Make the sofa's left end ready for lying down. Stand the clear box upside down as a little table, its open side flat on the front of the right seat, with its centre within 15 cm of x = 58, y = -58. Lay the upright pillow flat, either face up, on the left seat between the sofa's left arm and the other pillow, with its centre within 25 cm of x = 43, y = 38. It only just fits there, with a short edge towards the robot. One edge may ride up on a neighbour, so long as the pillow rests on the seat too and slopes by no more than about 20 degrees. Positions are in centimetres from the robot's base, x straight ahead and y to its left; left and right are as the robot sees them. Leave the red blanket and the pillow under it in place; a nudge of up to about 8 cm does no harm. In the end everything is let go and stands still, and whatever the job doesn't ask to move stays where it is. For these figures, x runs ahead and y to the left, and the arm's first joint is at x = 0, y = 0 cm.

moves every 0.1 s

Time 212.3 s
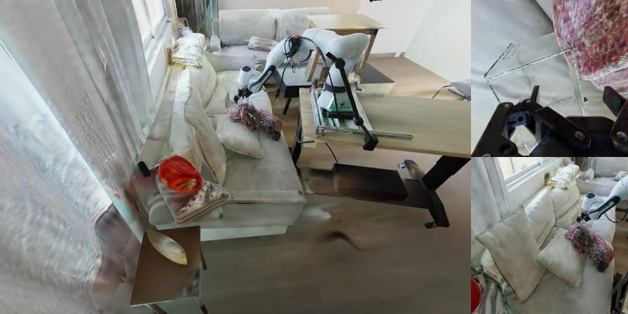C545 R509747673488595529436515425086e600619608

R506514506
R506513505
R506514504498501498500
R505515503497501498500
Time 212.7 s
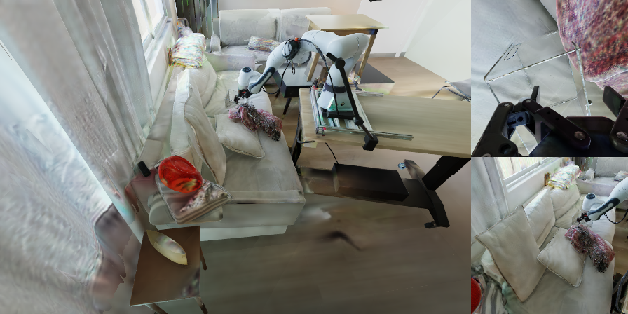C545 R509749674488595530436516425087e600623606

R505513502497501498500
R508515501497501498500e496516488
R510516500496501497500e497515489
R511516500497500497500
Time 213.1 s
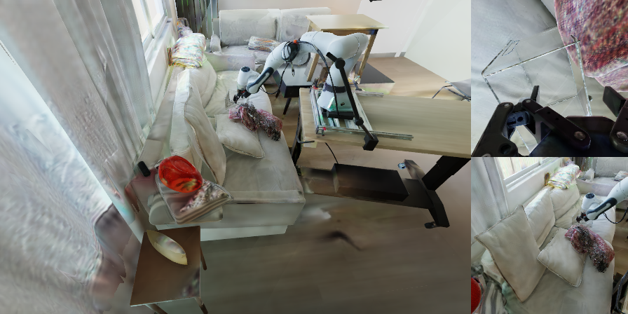C545 R508749675488595530435515425087e599625604

R512516499498499498500
R513516499498500498500
R513516499497500498500
R513516499497500498500
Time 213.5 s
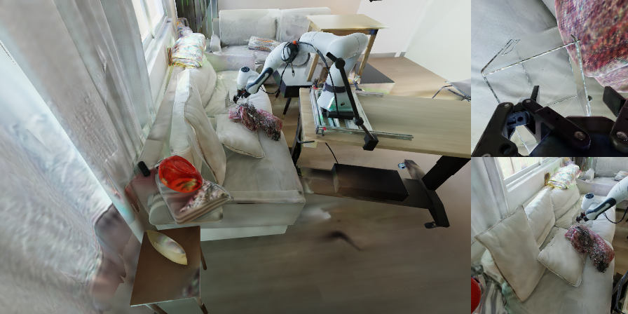C545 R508749675488595530436516425087e598625603

R513516499497500498500
R513516499497500498500
R513516499497500498500
R514516501499500498500
R516516502500500497500
R518516507504500495500
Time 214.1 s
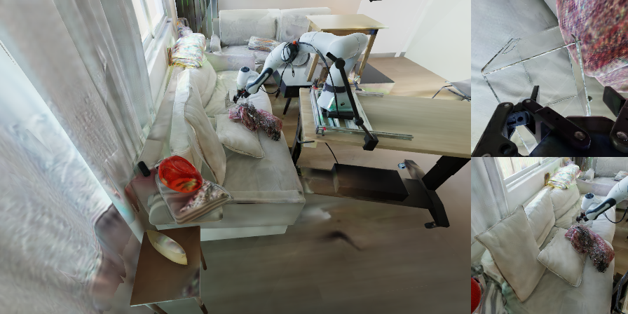C545 R508749676489594531436517425087e598625603

R521515512507500493500
R523514516510500491500
R525513519511500491500
R526511520508500492500
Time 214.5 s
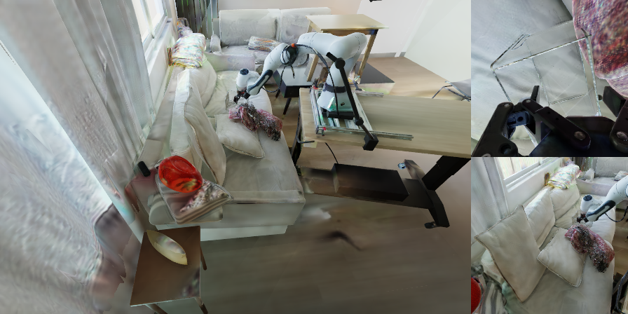C545 R509749679492591540440528425087e597626601

R526510519505500493500
R525509516503500494500
R525509515501500494500
R526509516500500494500
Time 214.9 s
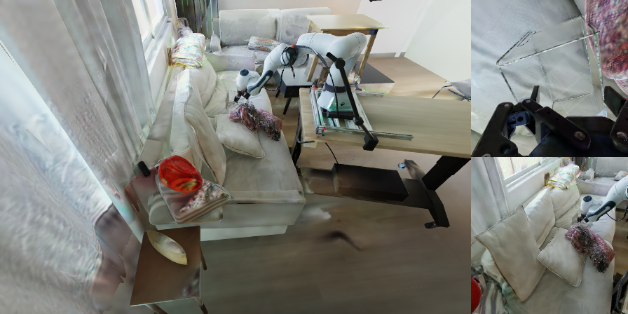C545 R510749681493590543441531425087e596627601

R528508517500499494500
R528509517499499494500e504503503
R529509516499499494500e504502503
R529509514498499494500
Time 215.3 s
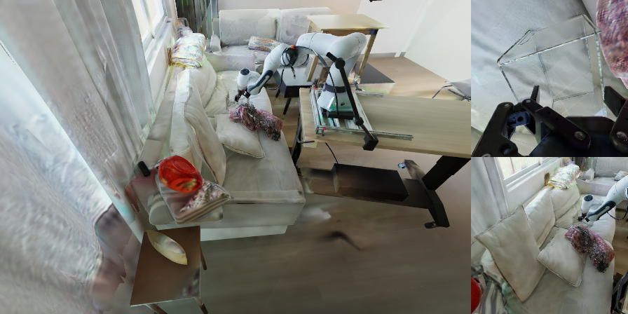C545 R510748683492590544444532424087e597627601

R500500500500500500500
R500500500
hold
R504503499
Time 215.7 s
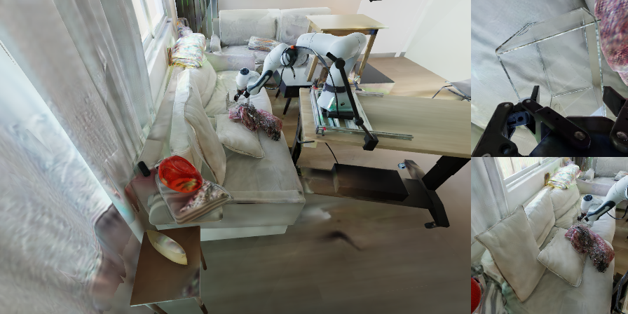C545 R508746683490589545444532424086e596627600

R507505500
R510506501
R510506502
R510506501
R511506500499500497500
R511506499500498496500
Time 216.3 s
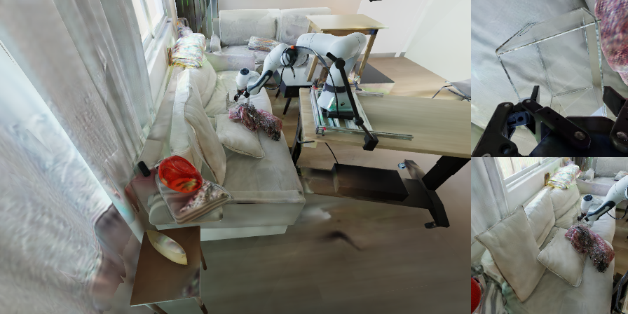C545 R509747683491589545444533424086e596627600

R512505496501494493500
R512504493502491491500
R513502491502489489500
R513500490502487487500
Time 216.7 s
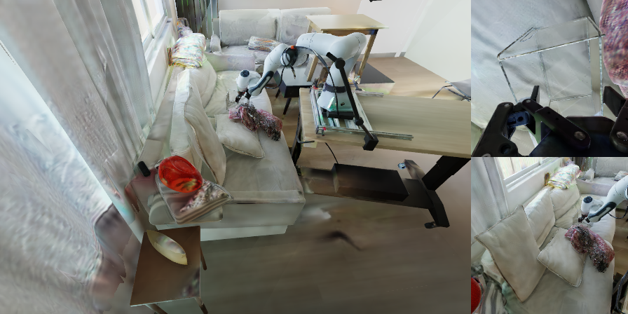C545 R511749682493588546452538421086e596626601

R513498491502487487500
R512498492502488488500
R511500496501491490500
R510502499501494492500
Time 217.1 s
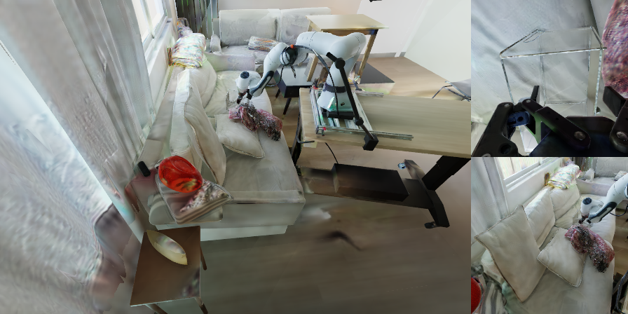C545 R513750681495588548462543418086e595624601

R509504501500496494500
R508505502500497495500
R508507502500498496500
R507509502500498497500
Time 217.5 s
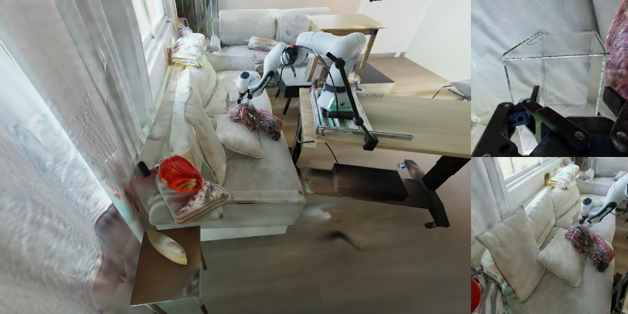C545 R514750681496588548465544417087e595624601

R508510502
R509512502
R509513501
R510513501
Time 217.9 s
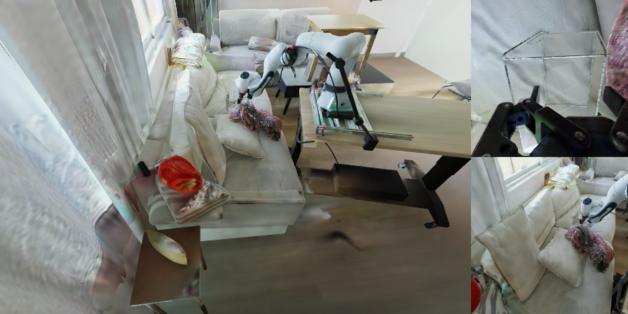C545 R514750682496587549465545417087e595625601

R510514500
R510514499
R510514498498499497500
R510514498498499497500
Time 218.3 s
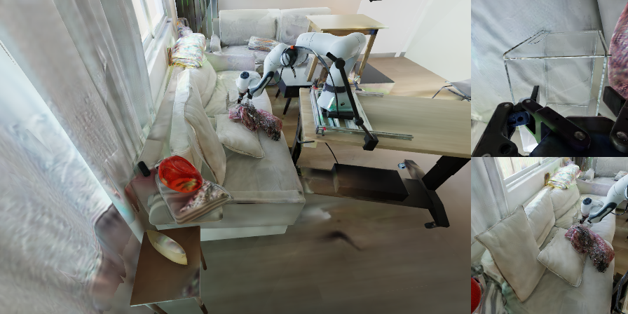C545 R514750682496587549466545418087e596626600

R510514497498500498500
R510514496
R510514496
R510514496
R511514497
R512514498
R515513500
R518512502
R519511504496502500500
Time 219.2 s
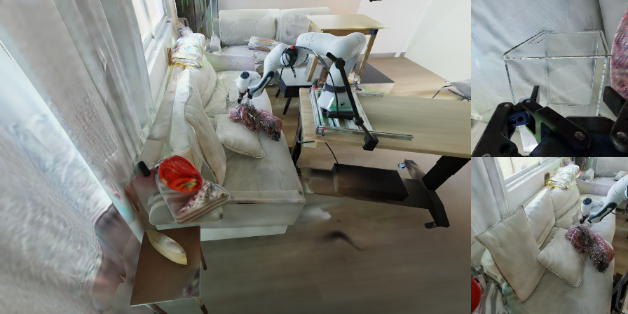C545 R514750683496587550466545418087e596626601

R519509506494503501500
R518507505492504503500
R516506503489505505500
R513505500487505506500
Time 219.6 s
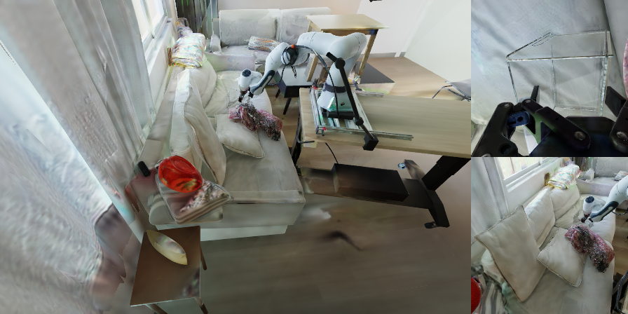C545 R517749687495588547461542418087e598625603

R513504499487505506500
R513504499487505507500
R512504498487504508500
R512503498487504508500
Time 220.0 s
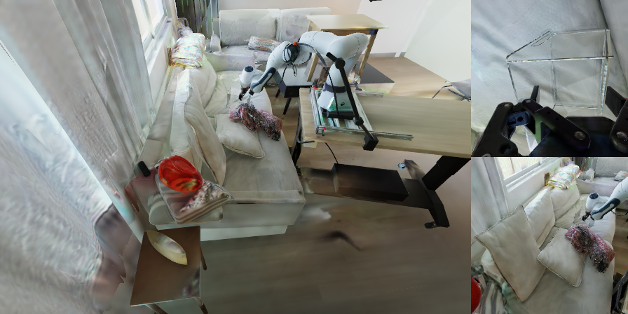C545 R517747690490591540453532417087e601625606

R511503498487504508500
R511502497487504508500
R510502497488503508500e510490512
R508503495489502507500e508491510
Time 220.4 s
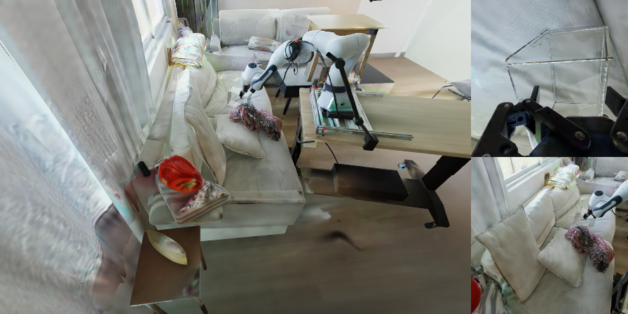C545 R519746692485593534448522418087e604624609

R507504494491501505500
R507505492494500502500
R506506490495499501500
R506506490495499501500
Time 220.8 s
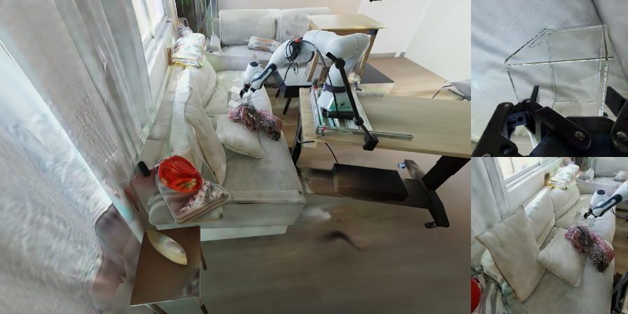C545 R519745693481593531445516418087e605624610

R506506490495499500500
R506506490496499500500
R506506490496499500500
R506506490496499500500
R507506491496499500500
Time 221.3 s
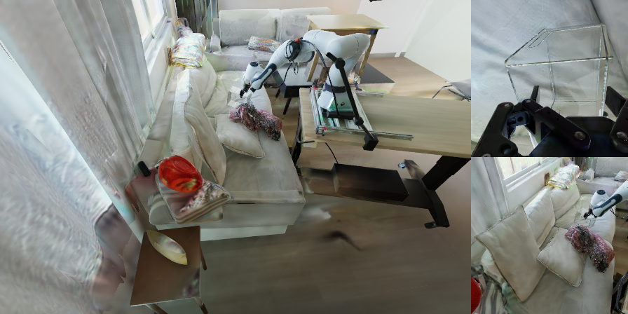C545 R519745693481593531445516418087e605623610

R507506491496499500500
R507506492496499500500
R508506493496499500500
R509506494495499501500
R511506498494499503500
R513505501494499504500
R514505504493499505500
R515505506494499506500
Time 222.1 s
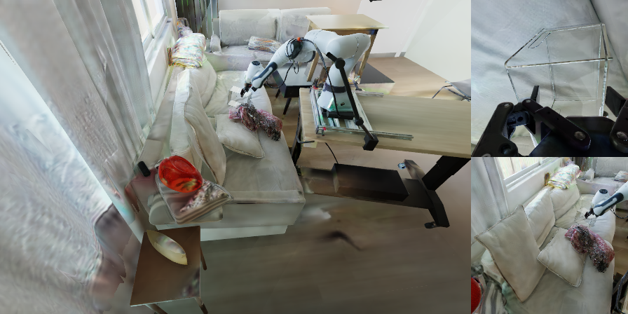C545 R520744695478593528445511417087e608623612

R515506507494499506500
R514506508494499506500
R514506507495498505500e509505503
R514506508496498504500e506505502
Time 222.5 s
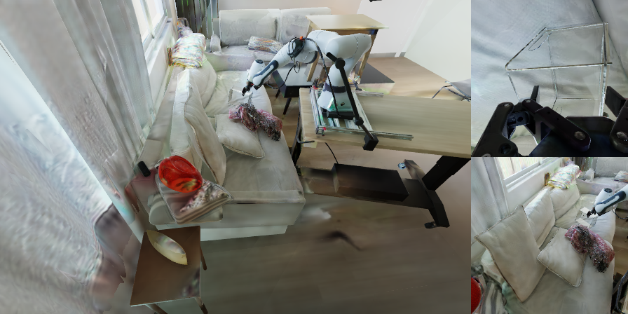C545 R523743698473593524444505417087e611624613

R514506508498497502500
R515506509500497500500
R516505511501496500500
R517504512501496500500
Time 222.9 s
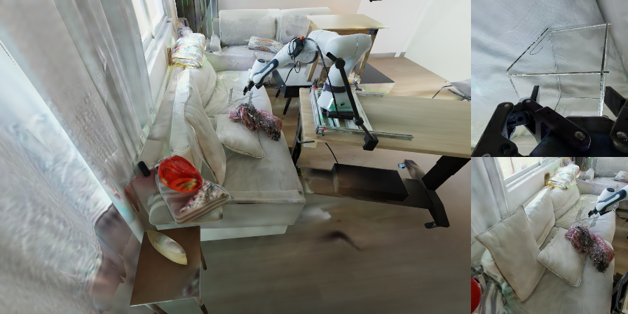C545 R526743700471593523446504416087e612624614

R517504512501496500500
R517505512501496500500
R516506510500495501500
R515506509500495501500
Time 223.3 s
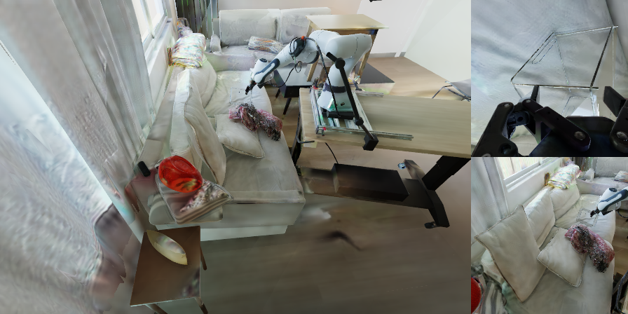C545 R530744703471593523449505414087e614624615

R514506509500494502500e504506499
R514506509500494501500e503506499
R513505510501493501500
R514505511502493501500
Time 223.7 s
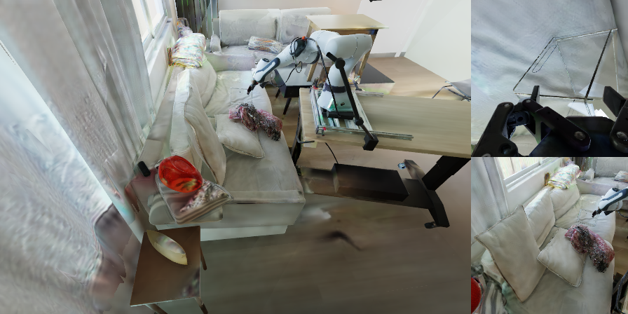C545 R533744706469593522453505412087e616625616

R516506510502491502500
R516506509501490502500
R515504508500489503500
R514503507500487503500
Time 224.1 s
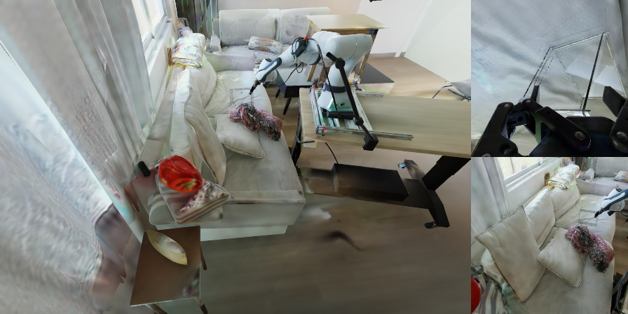C545 R538746708467592520461506408086e619626616

R511502507501486503500
R508500507502486503500
R506500507504487502500
R505500507505488501500
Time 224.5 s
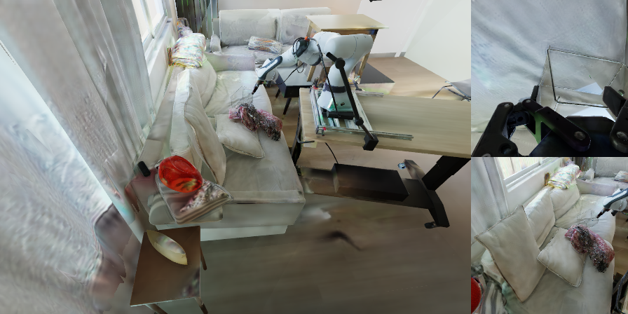C545 R542746710463591519472508404086e620627617

R504502505504490501500
R505503506505492501500
R506503507506493500500
R505503507507494500500
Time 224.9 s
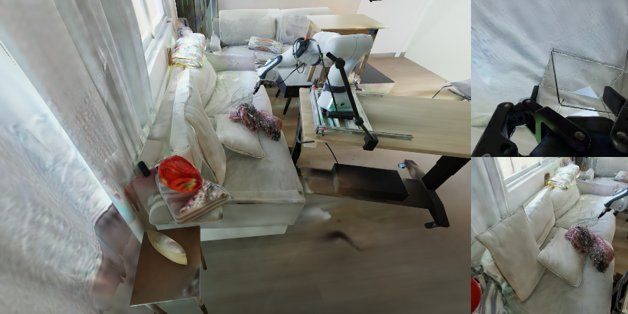C545 R544747711461590519479511403086e621627617

R503502507506495500500
R503503506506496500500
R501502505505497500500
R499500504504498500500
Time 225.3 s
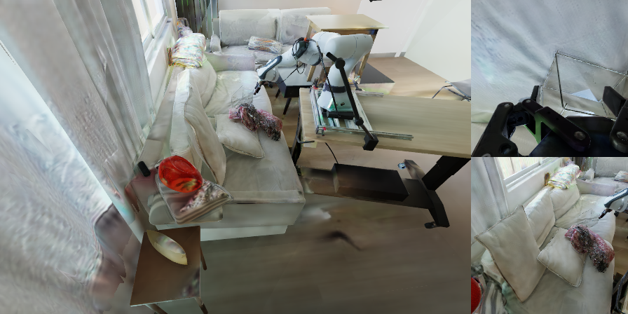C545 R545747712461590521482515403086e620627616

R498500503503499501500
R498500503
R499500503
R499500503
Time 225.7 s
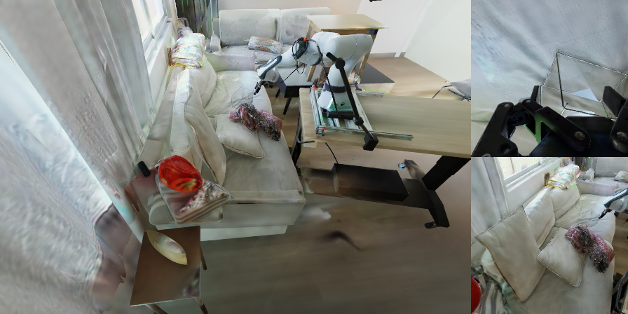C545 R545747713460589521482515403086e620627616

R499500502
hold
hold
hold
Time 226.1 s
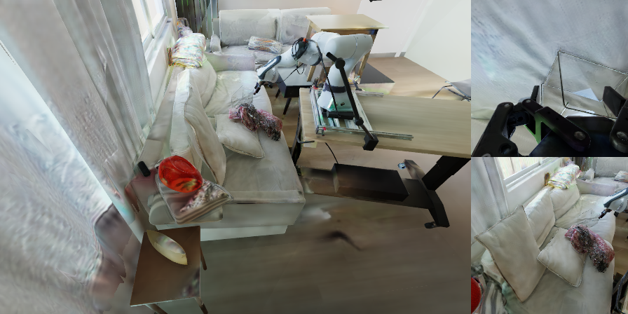C545 R545747713460589522483517403086e619628616

hold
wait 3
R501497499
R502494498
R504486495499500500493
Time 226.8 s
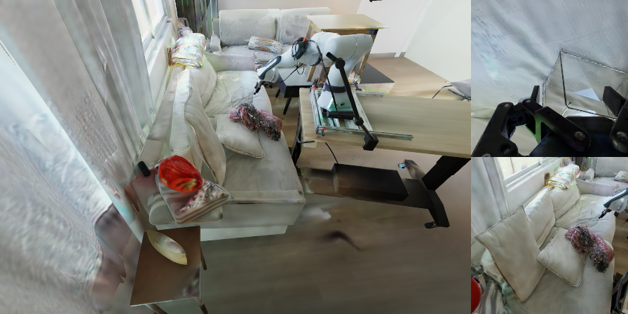C545 R545747714460588524482518403085e620627616

R506479491499499499493
R507470486498500499488
R508463482496501499493
R504465475494504500487
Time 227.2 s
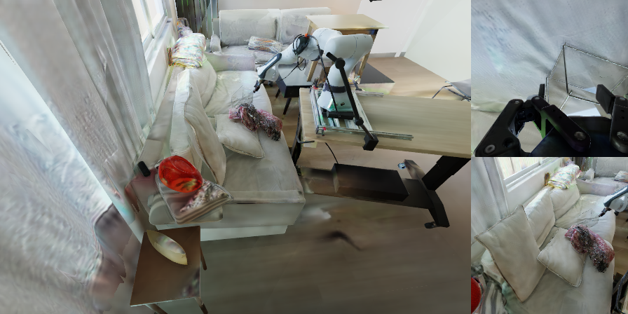C545 R544741714459587527482521404071e620620619

R500468469493507501492
R491476463493510502487
R484483458493513502493
R480488458493514502488
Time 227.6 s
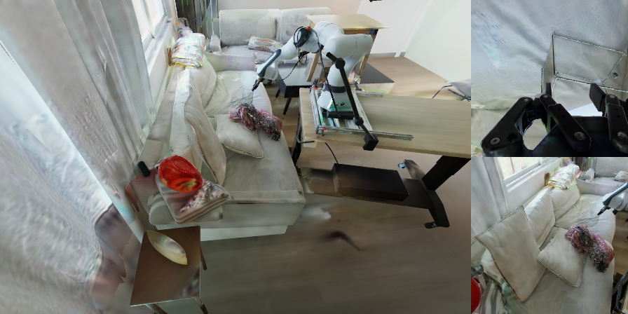C545 R540736708458587528472516406056e619610622

R479490461493514502493
R484490469494511502493
R488491476495509501495
R492493481496507500500e486481495
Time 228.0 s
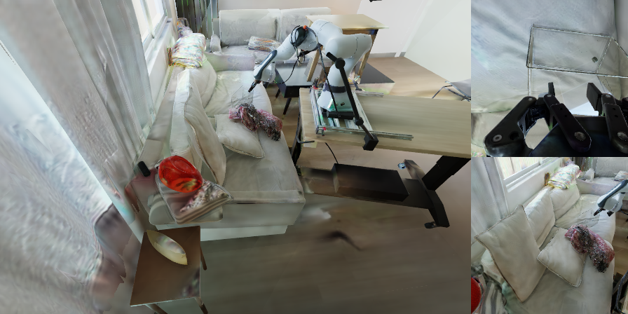C545 R533735700459586529461512409047e613607620

R494494484496506500500
R494494486496505500500
R494496488497503500500
R495497491497503499500
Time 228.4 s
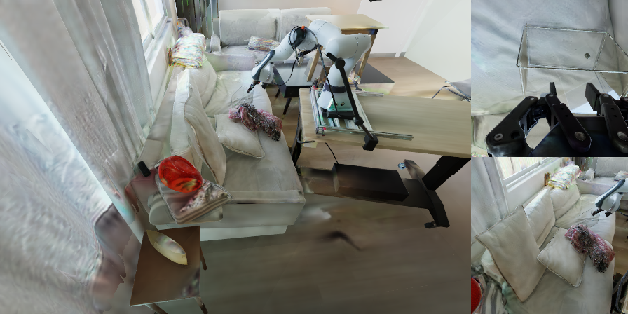C545 R531736698459586530458511410046e610607618

R495499492498502499500
R495499494498502500500
R494499495
R494500496
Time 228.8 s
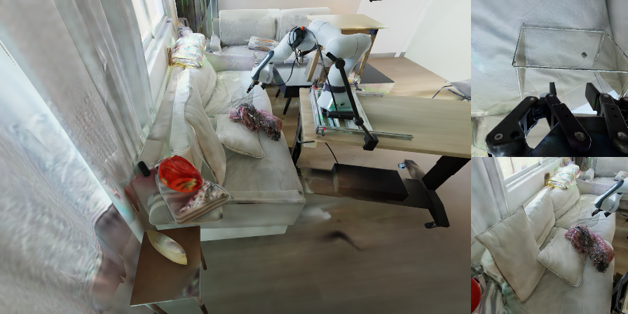C545 R530736697460586530457511410046e609607617

R496501497
R496501496
R497501496
R497501496
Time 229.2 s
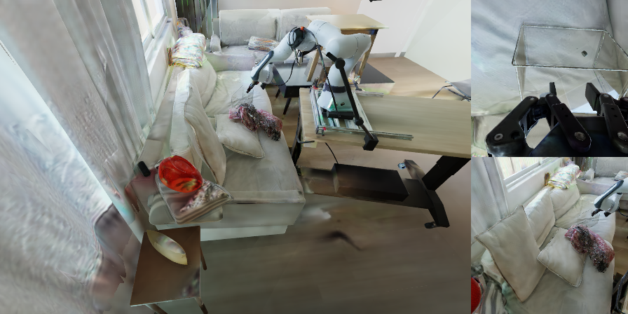C545 R529736698459586530457511410046e609607617

R498501496
R498501496
R498501496
R499501497
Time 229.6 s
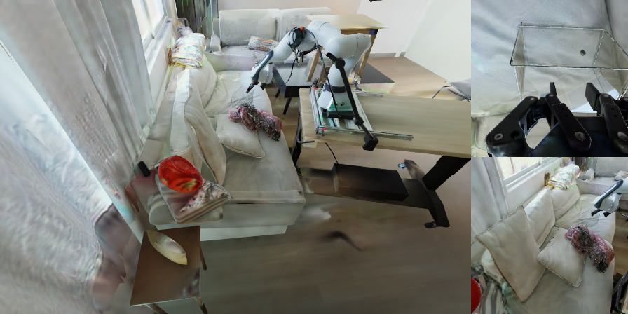C545 R529736697460586530456510411046e608607617

R499501498
R500501498
hold
hold
